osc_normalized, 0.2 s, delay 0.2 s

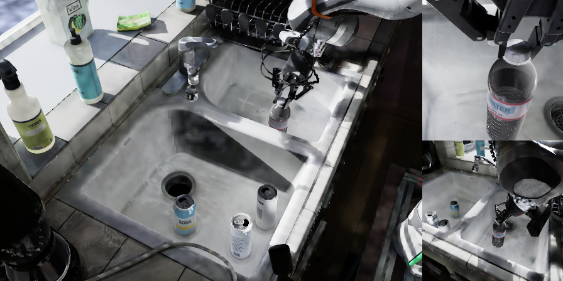R 487 -189 -7, 14 49 -86, 97 -26 1, 29. Camera 248 707 847, 31 -58 -75, -88 -47 0

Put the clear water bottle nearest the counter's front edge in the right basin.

[0.000, 0.000, 0.000, 0.000, 0.000, 0.000, 1.00]
